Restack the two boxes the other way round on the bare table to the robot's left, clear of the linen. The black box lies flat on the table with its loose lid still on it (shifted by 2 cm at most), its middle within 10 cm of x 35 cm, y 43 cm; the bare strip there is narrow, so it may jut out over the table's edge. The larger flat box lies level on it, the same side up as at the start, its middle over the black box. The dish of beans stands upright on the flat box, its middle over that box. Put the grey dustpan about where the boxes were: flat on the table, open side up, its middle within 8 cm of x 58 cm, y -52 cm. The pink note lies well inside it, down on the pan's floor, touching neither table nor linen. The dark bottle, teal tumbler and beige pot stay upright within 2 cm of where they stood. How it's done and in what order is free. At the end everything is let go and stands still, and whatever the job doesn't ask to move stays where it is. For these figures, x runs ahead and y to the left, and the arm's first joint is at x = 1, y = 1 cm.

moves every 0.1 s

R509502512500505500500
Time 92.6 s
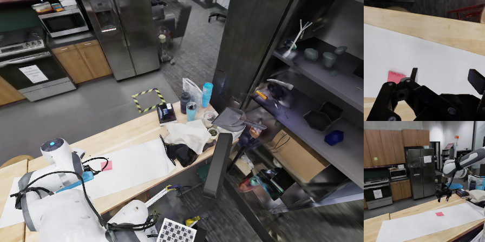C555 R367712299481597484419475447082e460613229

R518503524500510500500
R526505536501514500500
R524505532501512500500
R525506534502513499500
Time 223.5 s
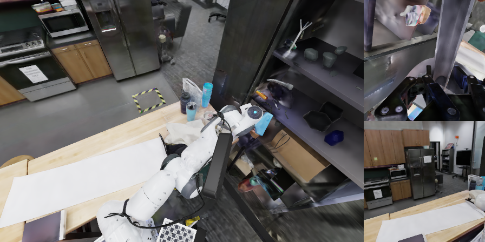C555 R612722402527587541452549427035e501678301

R503488501501500499461
R501491501501500499470
R501493501501500499470
R501495500500501500470
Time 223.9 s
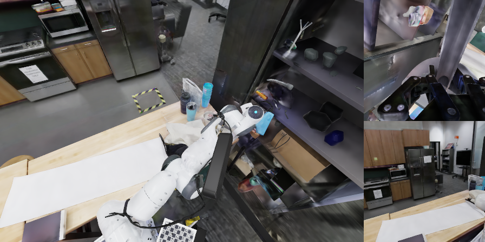C555 R612720402527587542453550427030e501680301

R500497500
hold
Re500494499
Re500494499
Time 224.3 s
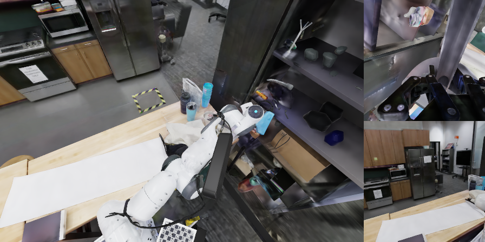C555 R612719402528587542452550428030e501680301

Re500494499
Re500494499
Re500494499
Re500494499
Re500494499
R495481499
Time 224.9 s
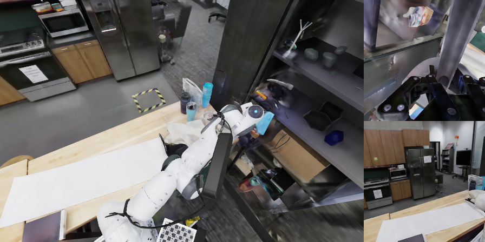C555 R612719402528587541452550428030e501679301

R494477498
R487456495e482433498
R473450490e467402495
R459448487
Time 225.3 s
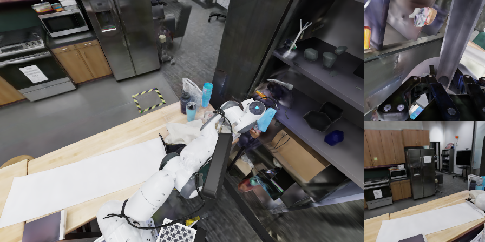C555 R611708403530585543453552429030e499670301

R445462484
R435488476496500503490
R431521466494500506490
R445545461493501507490
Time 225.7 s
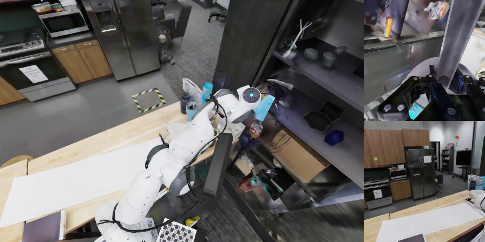C555 R599688407532582547455557431030e489649299

R458554460492501507490
R470547463493501505490
R467523469496501501490
R458503474
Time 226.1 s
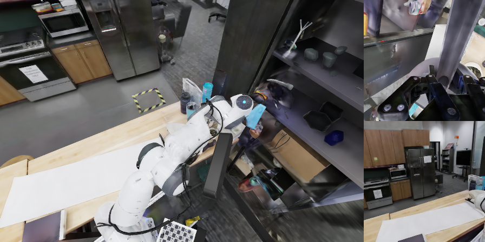C555 R591702401527587541451550428030e483640297

R447494476
R452492477
R450493474
R450496472
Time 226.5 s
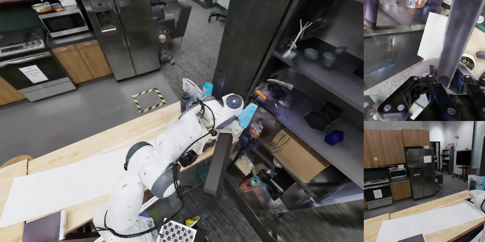C555 R579700400527587541452549427030e475631294

R447498471
R455499473
R452499475
R451499476
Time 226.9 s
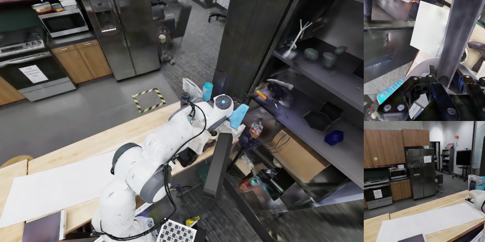C555 R567700398527587541452549427030e468624289

R447499477
R458499479
R456499481
R455499483502503500490
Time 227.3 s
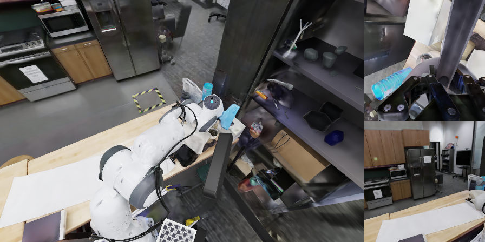C555 R555699397527587540452549427030e462619285

R452500485502503499490
R447501490
R446501493
R447502494
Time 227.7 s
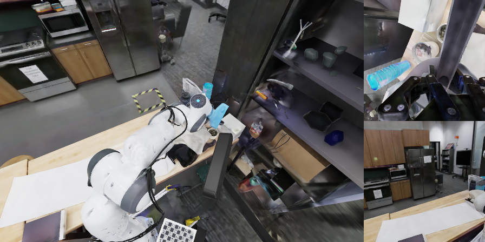C555 R541699399528587540451549427030e456616281

R450502497
R452503500
R452503503
R453504507
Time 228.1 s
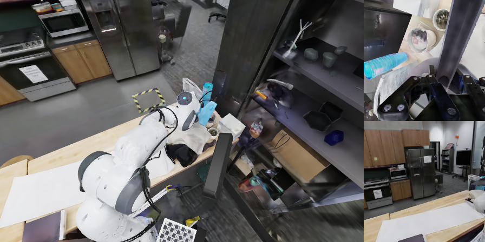C555 R527700403529587539451549428030e453615280

R454504511
R456504513
R468503507
R470505509
